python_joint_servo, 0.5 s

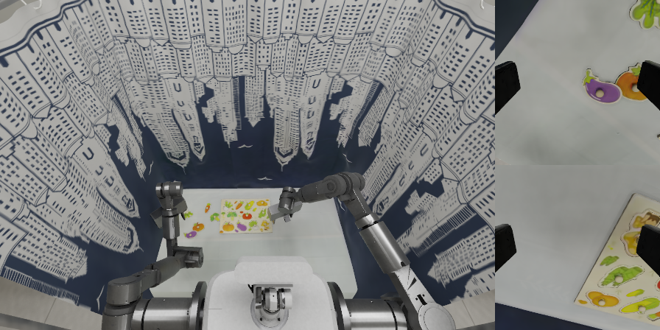R joints 13 112 -57 -72 -55 -39 54, 521 -124 85, 13 -1 -99, -34 94 -6, 94. L joints -121 -100 91 -105 14 135 -39, 478 442 105, 0 3 -100, 69 -72 -2, 94. Camera -114 46 1277, 65 1 -76, 1 -100 -1
right.servo_j([0.231, 1.959, -0.998, -1.258, -0.962, -0.684, 0.938])
right.gripper.move(0.094)
left.servo_j([-2.119, -1.748, 1.586, -1.825, 0.249, 2.363, -0.689])
left.gripper.move(0.094)

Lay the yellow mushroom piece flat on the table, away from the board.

right.servo_j([0.105, 1.973, -0.881, -1.169, -1.204, -0.662, 0.843])
